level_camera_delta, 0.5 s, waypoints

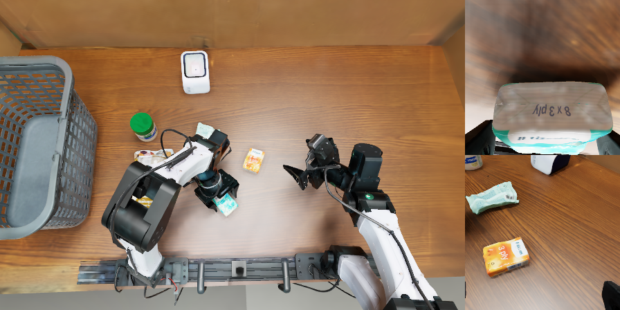R 193 746 256, -64 48 60, 68 0 73, 96. L -12 871 153, 31 86 -41, 74 5 67, 65. Camera 896, 2 95 32, 100 -2 0

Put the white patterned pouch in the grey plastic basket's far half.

R500500500500500500501 L478437537505504500502
